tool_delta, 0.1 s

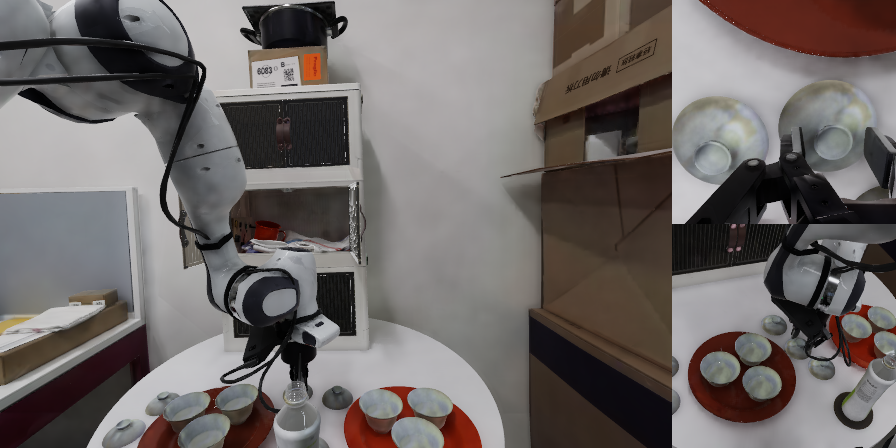R -89 427 586, 0 100 0, -17 0 99, 45. Camera 459, 0 6 100, 100 4 0

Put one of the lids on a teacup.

R501499501500500500460
